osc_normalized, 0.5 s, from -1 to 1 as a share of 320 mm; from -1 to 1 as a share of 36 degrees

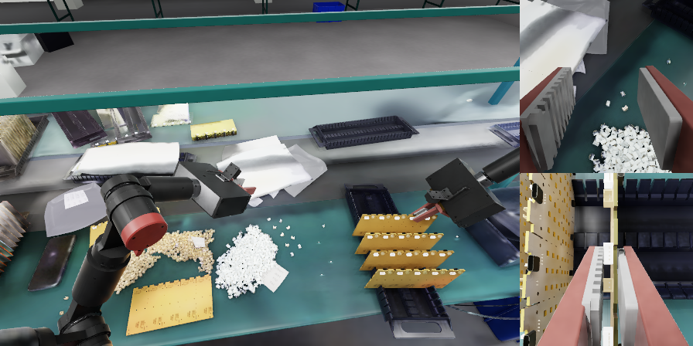R 495 -416 138, 1 51 -86, 100 -1 0, 6. L 511 40 240, 57 -56 -60, -70 -72 0, 32. Base. Head 0 45. Camera 108 2 685, 71 0 -70, 0 -100 0

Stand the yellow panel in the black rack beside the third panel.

[0.000, 0.000, -0.022, 0.000, 0.000, 0.000, 1.00, 0.000, 0.000, 0.000, 0.000, 0.000, 0.000, 0.08, 0.000, 0.000, 0.000, 0.000, 0.000]
